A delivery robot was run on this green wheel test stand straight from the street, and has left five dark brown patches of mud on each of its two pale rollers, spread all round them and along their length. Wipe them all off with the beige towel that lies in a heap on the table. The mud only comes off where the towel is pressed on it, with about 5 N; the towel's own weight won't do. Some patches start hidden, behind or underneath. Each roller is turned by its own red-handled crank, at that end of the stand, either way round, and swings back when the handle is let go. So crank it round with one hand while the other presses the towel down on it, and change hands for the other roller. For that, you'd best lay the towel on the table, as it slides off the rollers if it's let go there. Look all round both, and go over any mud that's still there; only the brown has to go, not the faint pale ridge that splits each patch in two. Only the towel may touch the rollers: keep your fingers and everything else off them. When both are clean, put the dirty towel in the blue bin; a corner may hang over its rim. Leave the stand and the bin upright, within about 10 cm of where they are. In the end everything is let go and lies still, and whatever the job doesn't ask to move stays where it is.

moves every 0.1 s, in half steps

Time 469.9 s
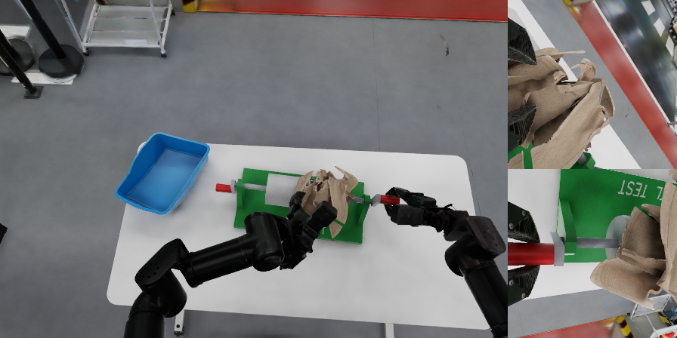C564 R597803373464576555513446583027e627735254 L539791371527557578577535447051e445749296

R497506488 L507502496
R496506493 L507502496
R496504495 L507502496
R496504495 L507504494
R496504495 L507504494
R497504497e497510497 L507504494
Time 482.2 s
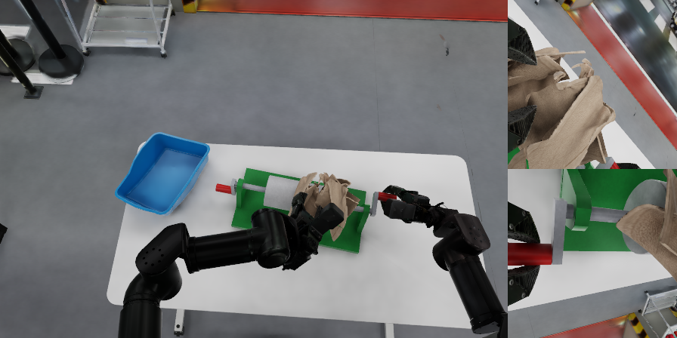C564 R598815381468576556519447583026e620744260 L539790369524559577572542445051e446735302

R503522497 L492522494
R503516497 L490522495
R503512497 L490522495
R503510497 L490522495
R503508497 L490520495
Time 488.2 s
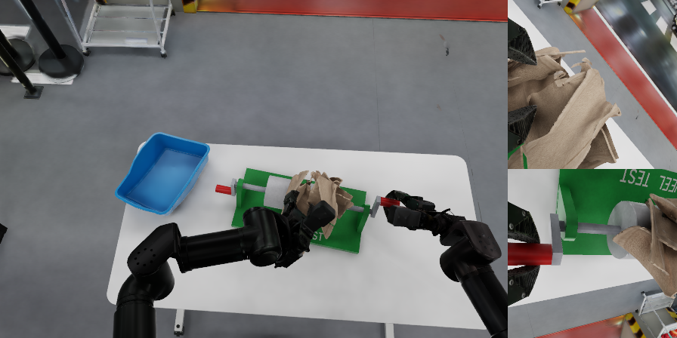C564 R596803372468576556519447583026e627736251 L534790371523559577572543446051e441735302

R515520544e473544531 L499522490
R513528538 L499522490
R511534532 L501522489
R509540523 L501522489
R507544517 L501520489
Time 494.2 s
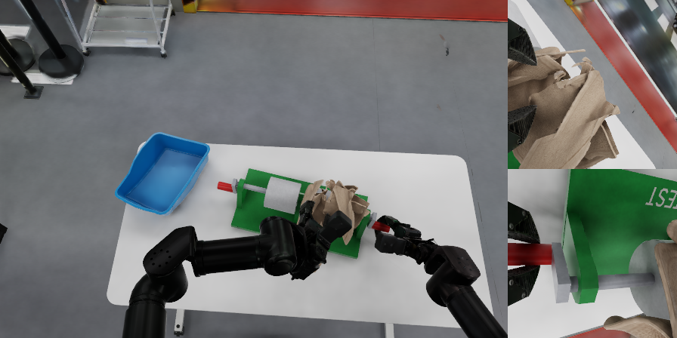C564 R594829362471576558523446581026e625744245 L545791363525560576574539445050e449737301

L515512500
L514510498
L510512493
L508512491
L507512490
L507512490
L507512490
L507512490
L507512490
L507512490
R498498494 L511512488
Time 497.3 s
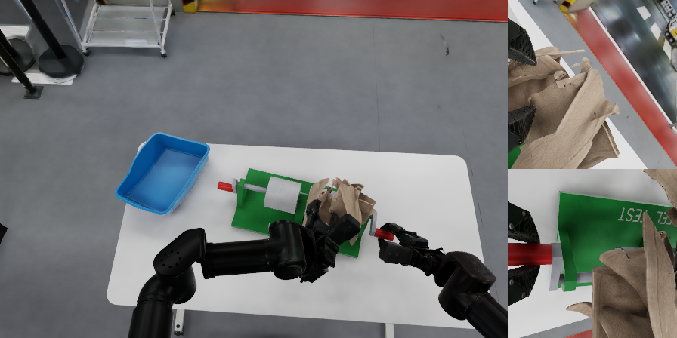C564 R591812350470576557523448582026e633721239 L549790364524555580575542449050e454738301

R505488509 L504518486
R504492507 L504518486
R504492507 L504518486
R504492507 L504516486
R504492507 L504516486
R504492507 L505516488
R504492507 L505516488
R504492507 L504516486
R505484509 L502516487
R505476511 L502516487
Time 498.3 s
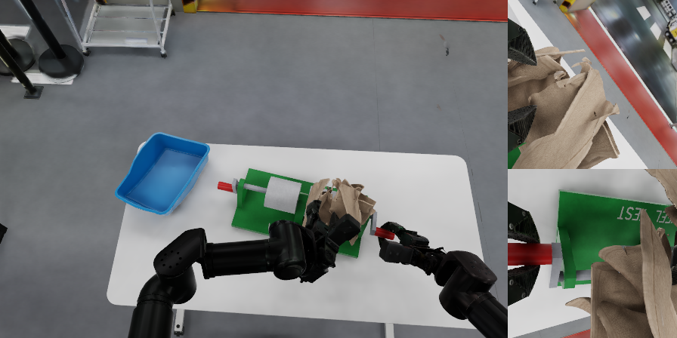C564 R592811350470576558523447582026e633720239 L549790364524555580575542449050e454738301

R507466519 L501516489
R509460524 L499518490
R511460532 L499520488
R512464536 L497522488
R514470540 L495522489
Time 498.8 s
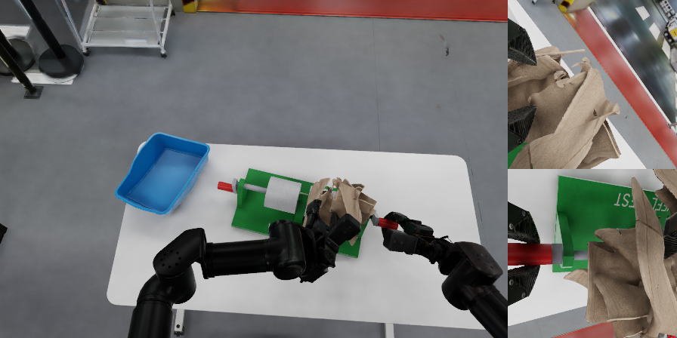C564 R593804356470576557523448582026e633722241 L549789364524555580575541449050e454737301

R515474544 L495522489
R515482546 L495522489
R515488546 L493524490
R515498546 L489524491
R515504544 L487524491
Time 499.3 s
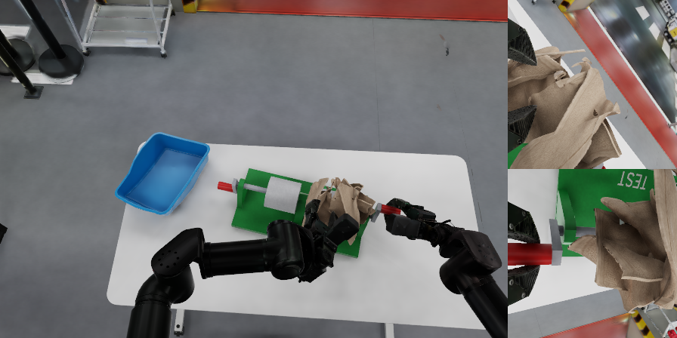C564 R596802365470576558523447582026e630731244 L549789364524555580575541449050e453737301

R514514540 L486524494
R513520538 L486522494
R511528532 L486522494
R510534526 L488522493
R508538521 L492522494
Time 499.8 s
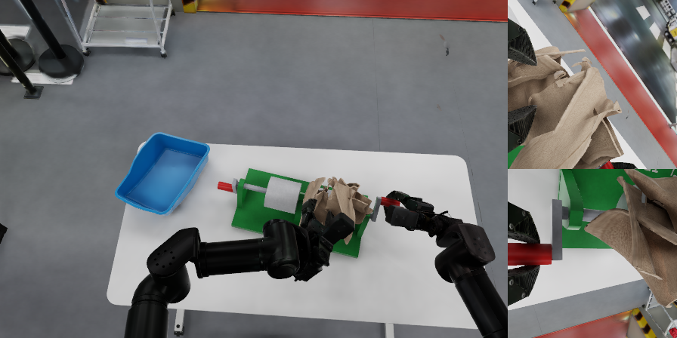C564 R598808374470576559523446581026e625741251 L546789364524555580575541449050e450738301

R507542517 L495522491
R504530507 L497522490
R502528501 L497522490
R502530499 L497522490
R502534499 L497520488
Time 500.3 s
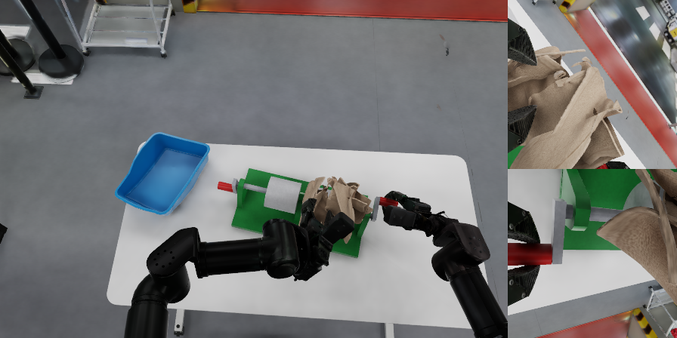C564 R599814376470575559523446581026e623745253 L546789365524555580575541449050e450737301

R501526498 L497522488
R501524496 L497522488
R500524494 L499522488
R500526494 L499522488
R500528492 L499522488
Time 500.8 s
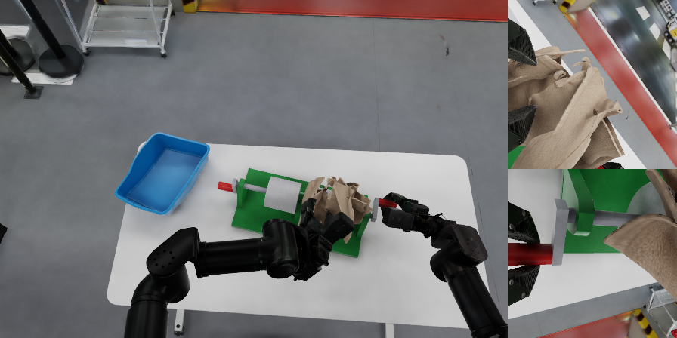C564 R599817376470575559523446581026e622746253 L546789365524555580575541449050e450737301

R500528492 L499522488
R499526490 L499520488
R500520492 L499520488
R500518492 L499520488
R500516492 L499520490
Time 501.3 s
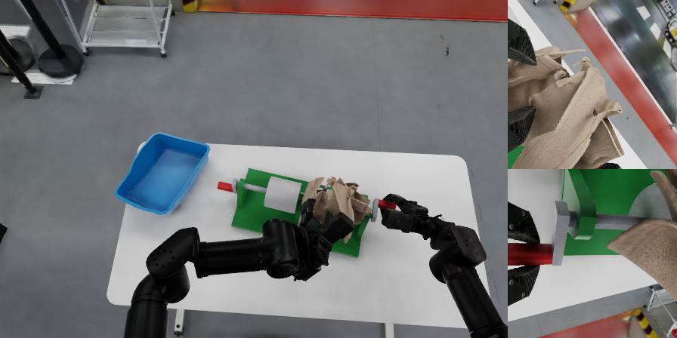C564 R599819376470575559523445580026e621747253 L546790365524555580575541449050e450737301

R500516492 L499520490
R500516492 L499518490
R500516492 L501518489
R500516492 L501518489
R500516492 L499518490
R500514494 L494492479497500503490
R501510496 L487466468497500505490
R501510496 L484440473501502504490
R501508496 L486420479502502501490
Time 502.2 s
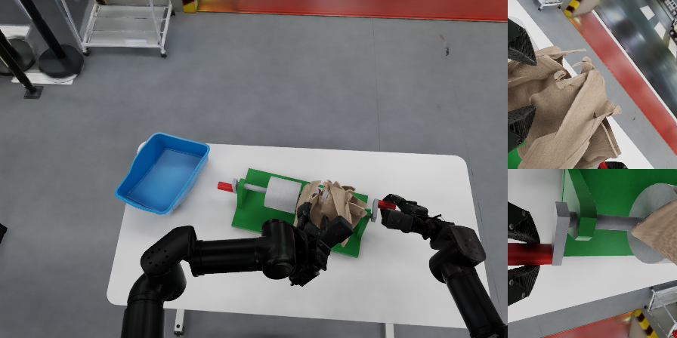C564 R599819376470575559523446581026e621747254 L541784360521558579573544448050e447735302

R501508496 L481424478502502501490
R501508496 L492446488
R501508496 L474462497502500501490
R501508496 L451468502502500506490
R501508496 L440460509504500505490e448458507
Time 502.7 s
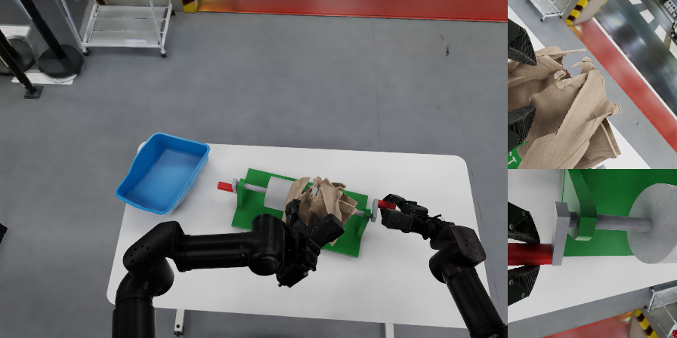C564 R599819376470575559523446581026e621747254 L531774358518558580572548449050e440730303

R501508496 L466470506e466460506
R501504498 L465478508503502503490
R502498499 L450486506502502506490
R502494499 L434482515504500507490
R502496499 L462484507
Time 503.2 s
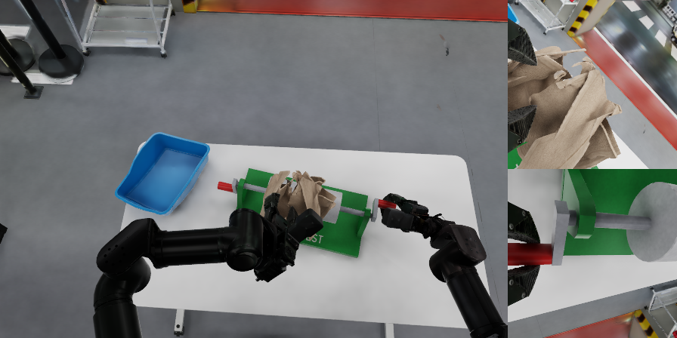C564 R599818376471575559523446581026e621746254 L517771361514557581569553451050e429723303

R502490499 L463484509503502503490
R502484501 L451482510502502506490e458468493
R502478501 L434478517504500507490e449464490
R502486499 L461482509
R501484498 L461486509503502503490
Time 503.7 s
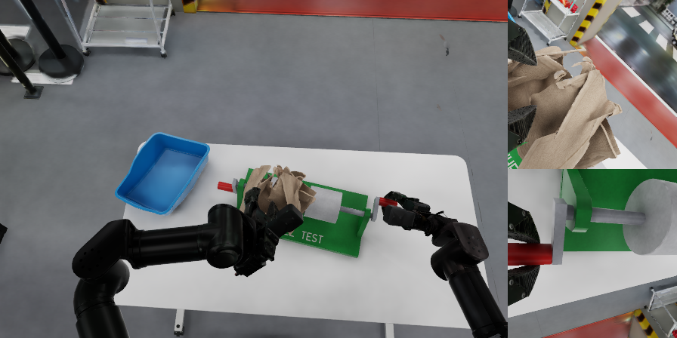C564 R599815376471576558523446581026e622745254 L504769364511556582567557452050e420719301

R501482498 L457486508501502504490
R501482496 L449482512504500505490
R501486498 L465484508
R501490498 L481488506502500501490
R501490496 L485488504
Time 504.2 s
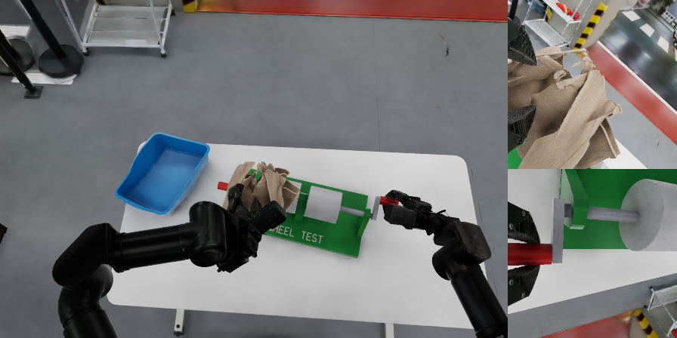C564 R598811376471576558523446581026e623743253 L493767367508556583564560453050e412717297

R501488496 L487488504502502501490
R501490496 L485488506
R501490496 L493490504
R501492496 L494490502501502502490e493484498
R501492496 L494488502e495482497
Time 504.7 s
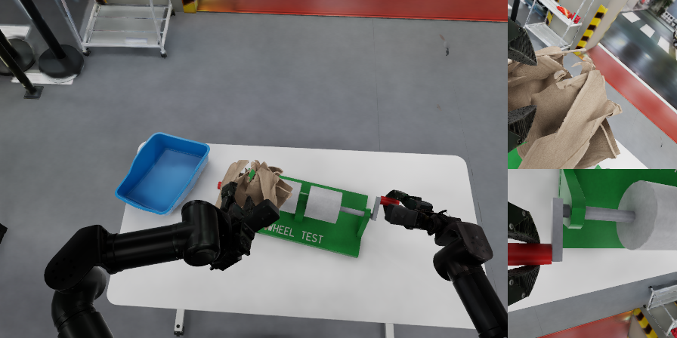C564 R598809375471576558523446581026e624742252 L488766368507556583563562453050e409715296

R501492496 L494490502
R501492496 L492492502
R501494498 L500492500
L506492500
L508492500
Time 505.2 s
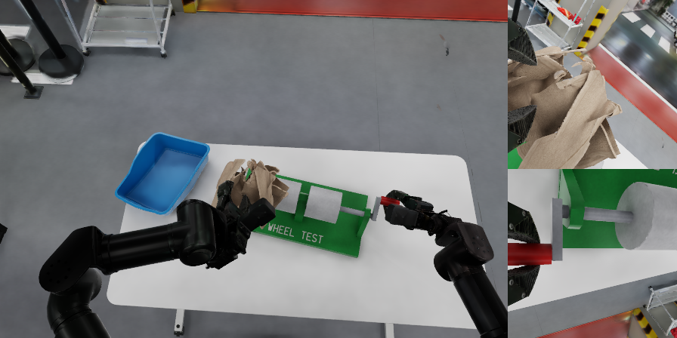C564 R598808374471576558523446581026e625741251 L486766368507556583563562453050e407714295

L508494500
L508494500
L508494500
L508494500
L506496500
L506498498
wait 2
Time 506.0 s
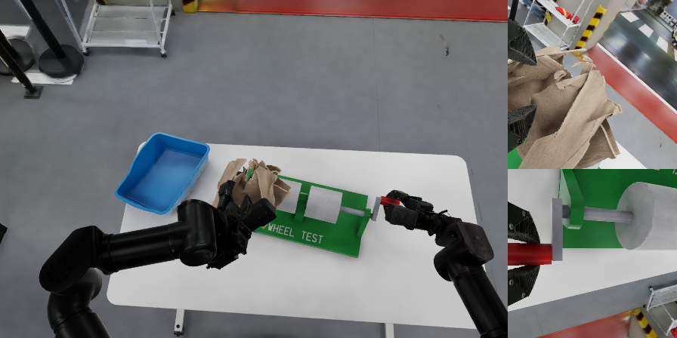C564 R598808374471576558523446581026e625741251 L487765368508555583563562453050e407714295

hold
hold
R500488492
R499478484
R496472472
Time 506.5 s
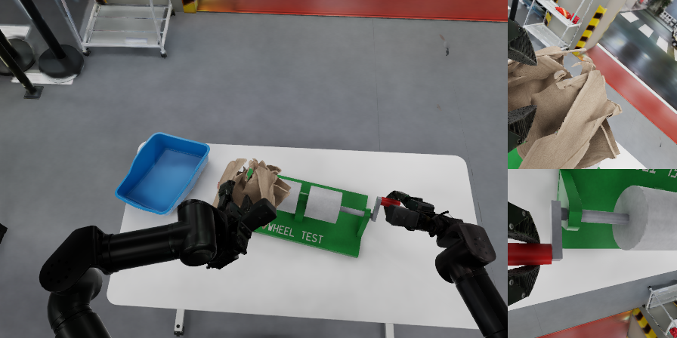C564 R598806372470576558523446581026e626738249 L487765368508555583563562453050e407714295

R494470464
R492478457
R491484453
R490494451
R490502451
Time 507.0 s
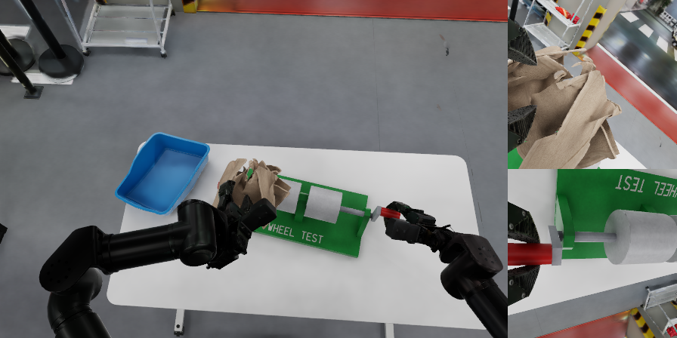C564 R595802361470575559524446581026e631727242 L487765368508555583563562453050e407714295

R495504468
R497508474
R496512472
R496516470
R498510480
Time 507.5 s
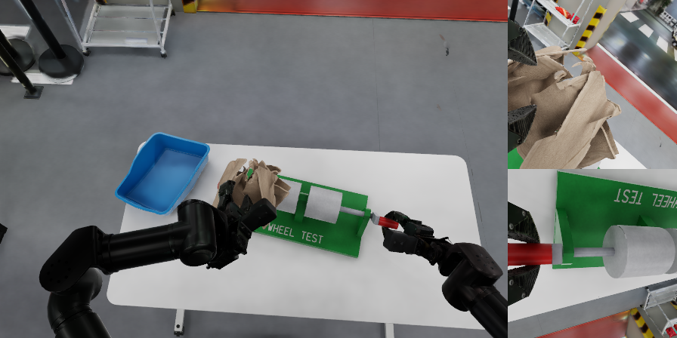C564 R593804356471575560524445580026e633720240 L487765368508555583563562453050e407714295

R497514482
R497516482
R496520480
R496524478
R495528476
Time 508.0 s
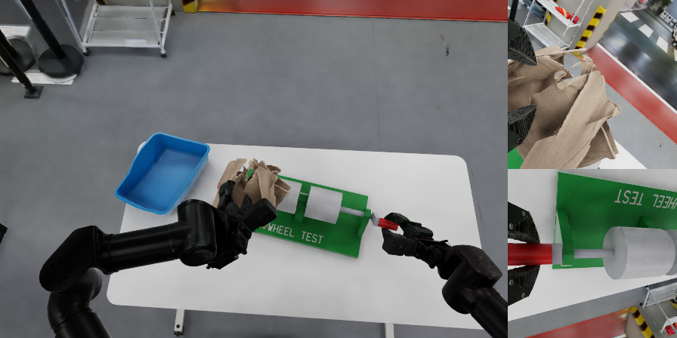C564 R593804355471574561524444579026e633719240 L487765368508555583563562453050e407714295

R494532473
R494532473494498500490
R495530474494498500490
R495528476494500500490
R496526478494500502490
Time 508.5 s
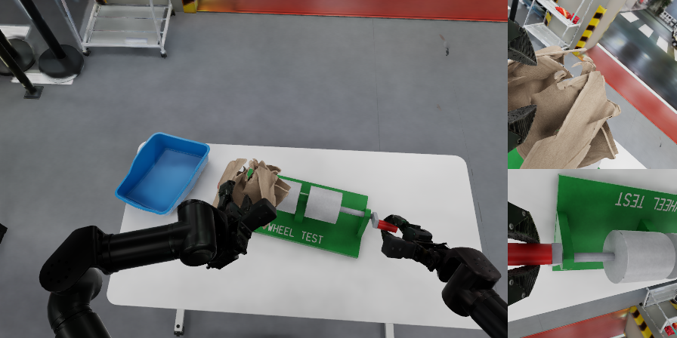C564 R593805354471574561523443579026e633718239 L487765368508555583563562453050e407714295

R496524480492498502490
R497522484494498502490
R498520486
R499518488
R498518486
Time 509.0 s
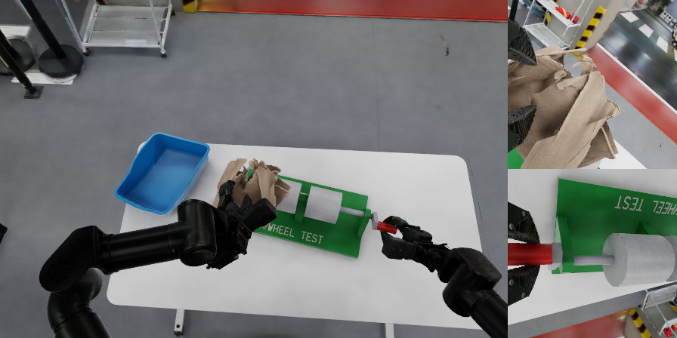C564 R592806353470574560523444580026e633718239 L487765368508555583563562453050e407714295

R498518486
R498518486 L500500500501500502460
R498518486 L500502500501500502469
R498518486 L498504499500500500483
R498518486 L498502501500498500495
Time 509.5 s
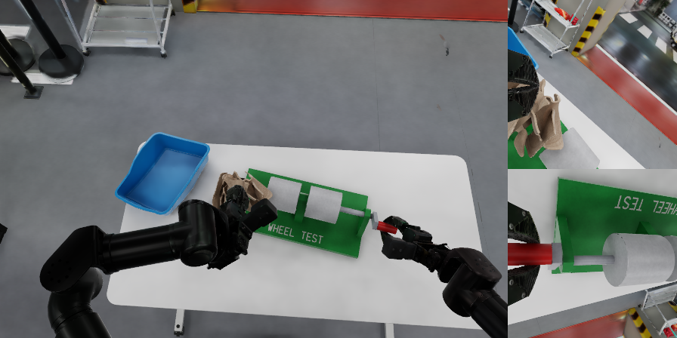C564 R592806353470574560523444580026e633718239 L487765368508555583563562453000e408714295

R498518486 L496502501
R498518486 L500502500
R497530482
R495542476
R495560474494500500490
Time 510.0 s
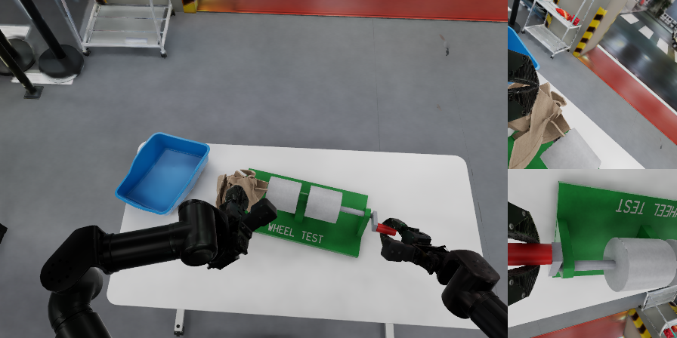C564 R592809352470574560523445580026e633720239 L487765368507555583563562453000e408714295

R496568480
R501562496
R504556505
R507548517
R509544524
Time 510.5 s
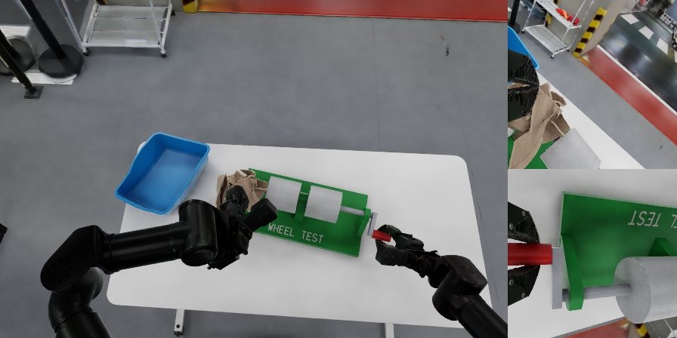C564 R592823352470576558523446581026e631732240 L487765368507555583563562454000e408714295

R507526517
R507518519
R507518523
R510516526
R506508515
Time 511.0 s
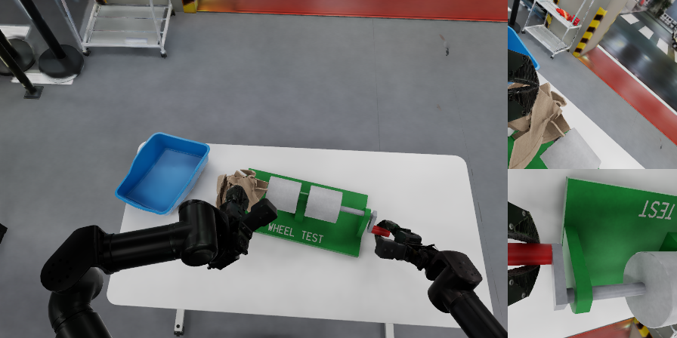C564 R594828358470576558523446581026e627741243 L487765368507555583563562454000e408714295

R506504513
R506502515
R507502517
R507500517
R506500515
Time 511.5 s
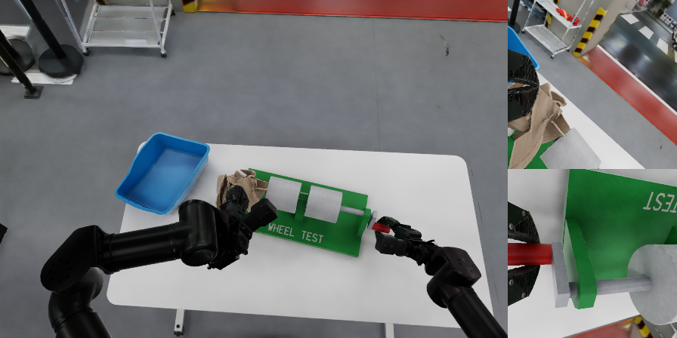C564 R595829361470576558523447581026e626744245 L487765368507555583563562453000e408714295

R506500515
R506498513
R504498507
R502498501
hold
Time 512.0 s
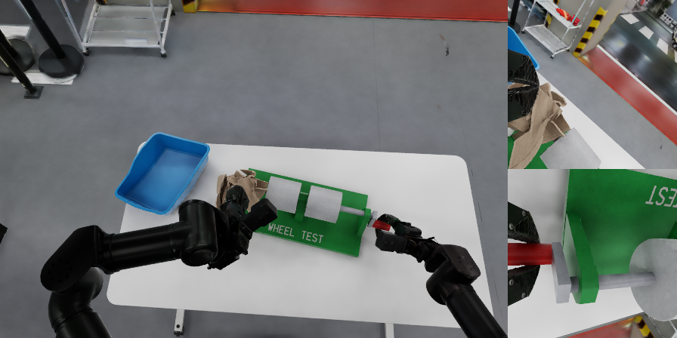C564 R595829363470576558523446581026e625745246 L487765368507555583563562453000e407714295

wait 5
R502498501500500500530 L494508495499500496540
R502498501500500500530 L490514493498500494540
R500500500500500500527 L480522489497498490540
R490514486496498501513 L479524485497496488540
R497494470 L477528484497496488540
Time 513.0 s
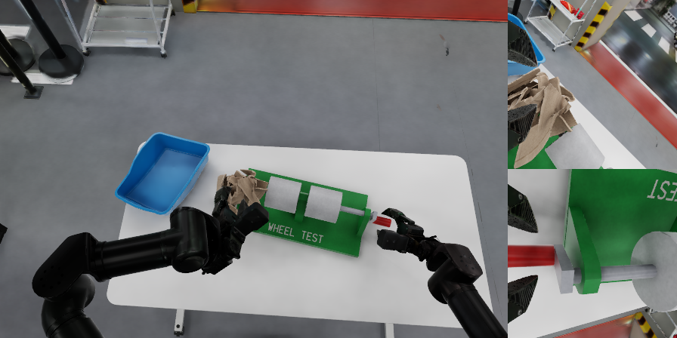C564 R596827363471575559523446581054e626742245 L484770365510556582568557453054e402717292

R509466458 L479528485496496487540
R523446458 L480524487497496488531
R521446457 L482520489498498492518
R520448453 L485516490498498492508
R513468467 L488510493
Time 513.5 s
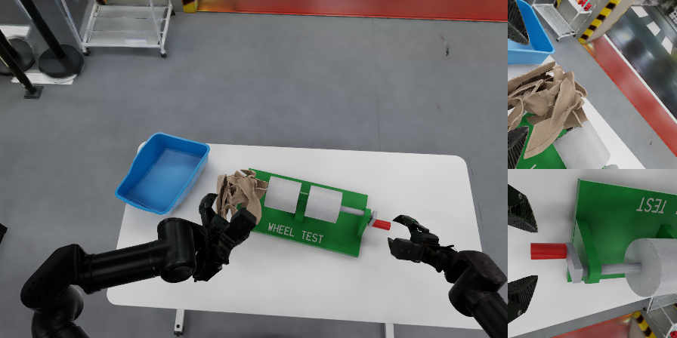C564 R601815353471575559523446581055e632724240 L480775362513557581573549453092e396721286

R507464473496498501500 L490512495500498494500
R500448471495498504500 L488514493500498492500
R506432471494498502500 L482520489498498492500
R500460479 L488512493
R490462495493498504500 L490514493499498496500
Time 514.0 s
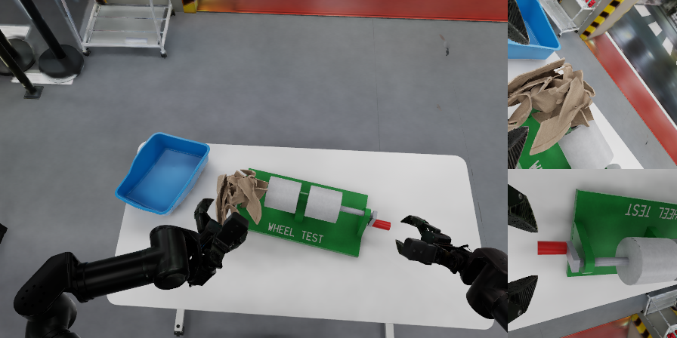C564 R602803348469576557524449582055e633707239 L478778360515557581576545454092e393724282

R475448501488498510500 L488514493498498492500
R475428514491498511500 L483520490496498493500
R482452511496498507500 L486512494
R476460517493498506500 L492510494499498496500
R464454521486498510500 L492508494
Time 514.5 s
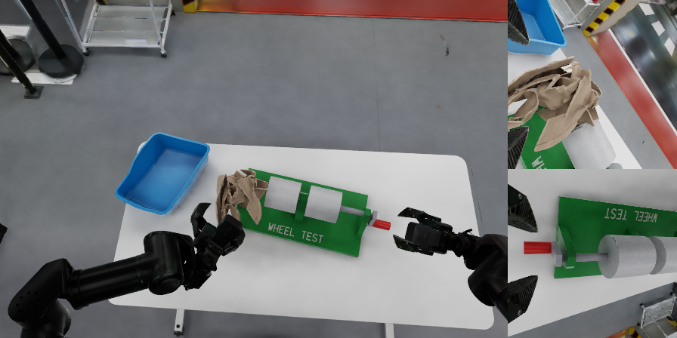C564 R596791349461580547526461588055e633708240 L476781359517557580580540455092e390725279

R452436535490496515500 L488512493499498496500
R468456528496498509500 L491508496
R463464529496498509500 L494504500
R448466528491498511500
R433456540492498515500e466598562
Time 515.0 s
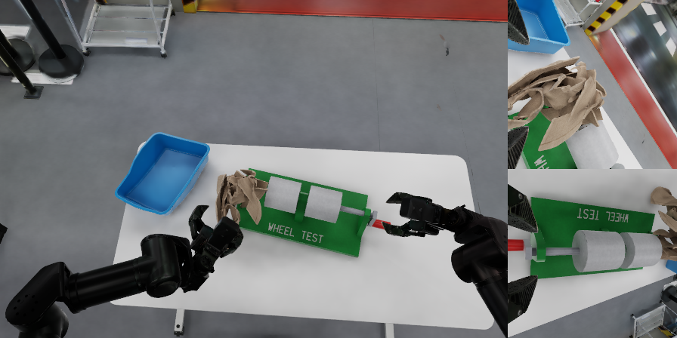C564 R587782355454580539527470592055e631727244 L475783358517557580580539455092e388726277

R456468527495498510500e474556547
R452482528495498510500
R444490531490498509500
R426488534491496511500
R451490525496496507500
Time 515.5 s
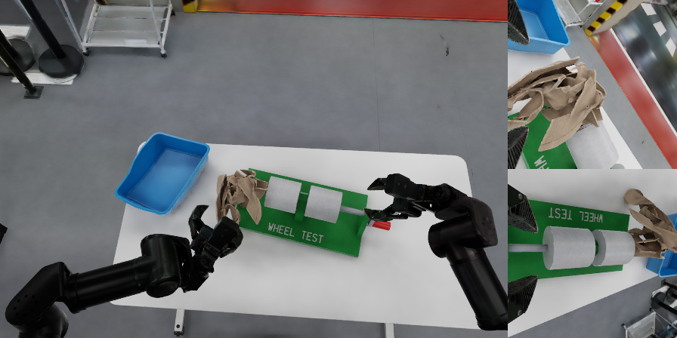C564 R573777363447578533528479594055e623738259 L475783358517557580580539455092e388726277

R452496522495498506500
R449502525492498507500
R440502524492496509500
R456502521493498506500
R468500513
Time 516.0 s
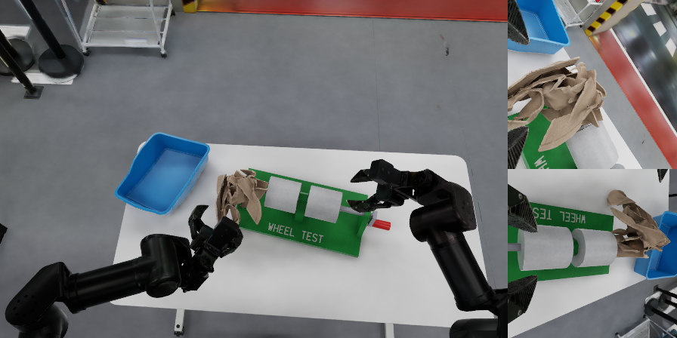C564 R561776369442577528527486595055e616742269 L475783358517557580580539455092e388726277

R474500512
R476502509497500503500
R477502507
R481502506497498503500
R483502507
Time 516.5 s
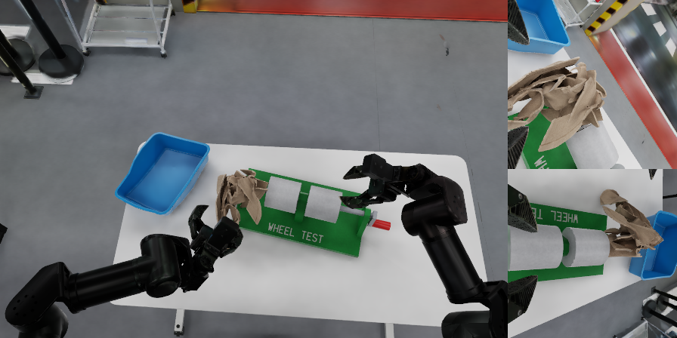C564 R557776371441576526527488596055e613742273 L475783358517557580580539455092e388726277

R483502507496498501500
R483502505
R483502505
R488502503
R494502500
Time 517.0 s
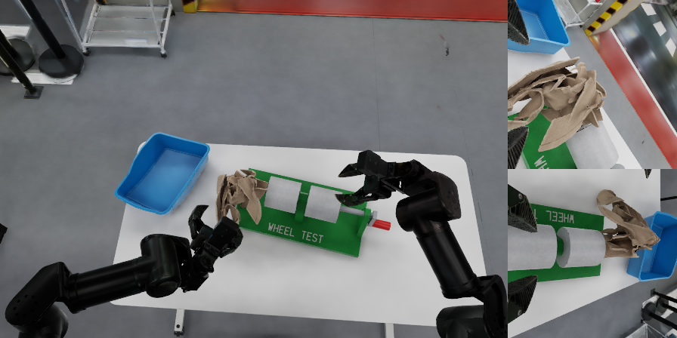C564 R554776372440576525526489596055e611742276 L475783358517557580580539455092e388726277

hold
R498502499
hold
R498504499
R498504499
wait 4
L503516518498496492500
L506532536497490484500
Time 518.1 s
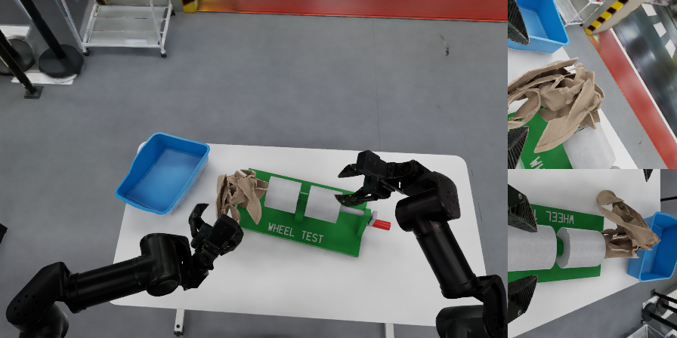C564 R554776372440576525526489596055e611742276 L475783359518557580582537456092e388726277

L507548546495486483500
L510556549494488485500
L509552547496490485500
L509548547497492490500
L510546543497496497500
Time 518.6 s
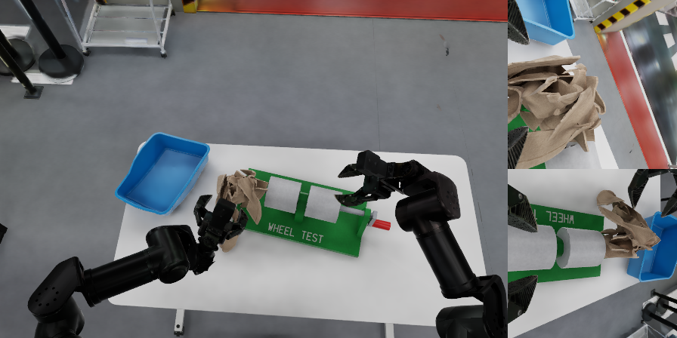C564 R554776372440576525526489596055e611742276 L477795373518557581590524464092e394734281

L513536538
L507530531498498499500
L507522519e516520506
L506518515e514518504
L508518514
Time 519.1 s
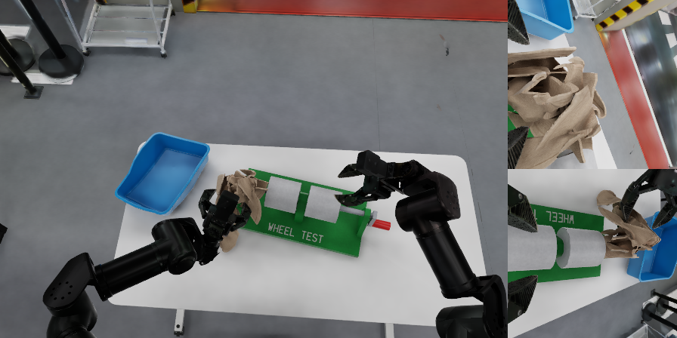C564 R554776372440576525526489596055e611742276 L479800380518557580591523464092e399737284

L504516513
L505514511
L503514510
L505514511
L505514511
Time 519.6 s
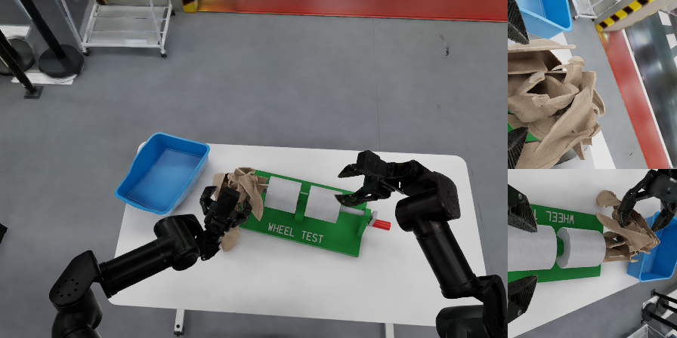C564 R554776372440576525526489596055e611742276 L479802384517557580591523465093e401738285

L506512507
L510508499
L510508497
L511506495
L511506495
L511506495
L509506495
L509506495
L511506495
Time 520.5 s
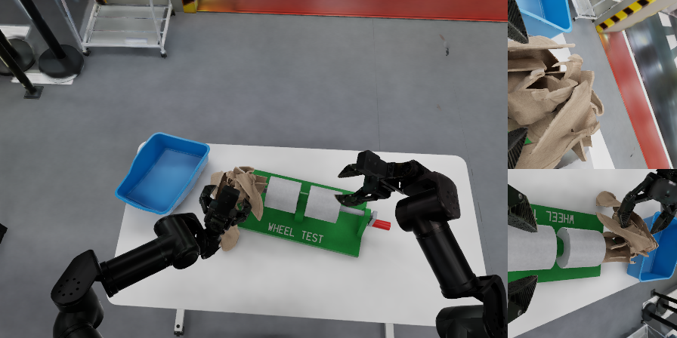C564 R554776372440576525526489596055e611742276 L479803385517557580591523465094e402739286

L511506495499502498460
L509506495499502498460
L507506494500502500460
L500504494498500501460
L494504493498498501460e510506505
